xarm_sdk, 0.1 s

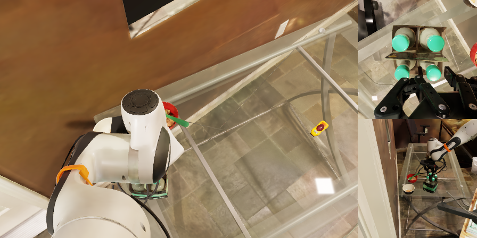R 533 -29 161, -1 0 -100, 100 1 -1, 47. Camera 266 -104 958, 45 1 -89, 2 -100 -1
arm.set_servo_cartesian([533.5, -28.8, 160.8, -179.4, 0.0, 90.8])
arm.set_gripper_position(454)

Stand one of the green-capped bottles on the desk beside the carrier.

arm.set_servo_cartesian([532.4, -28.8, 158.0, -180.3, 0.0, 90.8])
